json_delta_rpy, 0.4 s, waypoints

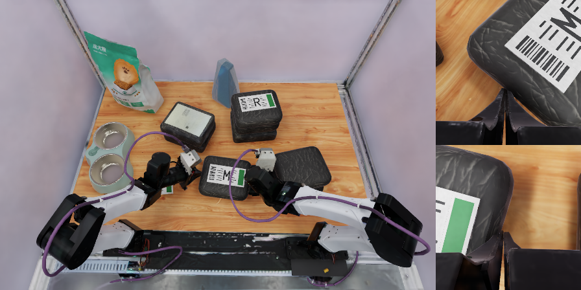R 217 -96 63, 72 21 -65, 13 -98 -17, 0. L 244 93 68, 48 -77 -42, -85 -53 1, 0. Camera -156 6 947, 51 2 -86, 2 -100 -1

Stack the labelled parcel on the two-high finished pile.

{"right": {"position": {"x": 3.9, "y": 22.0, "z": 27.3}, "rotation": {"roll": 5.9, "pitch": -2.1, "yaw": 1.4}}, "left": {"position": {"x": -2.6, "y": -18.0, "z": 26.3}, "rotation": {"roll": -3.8, "pitch": -2.5, "yaw": -3.9}}}
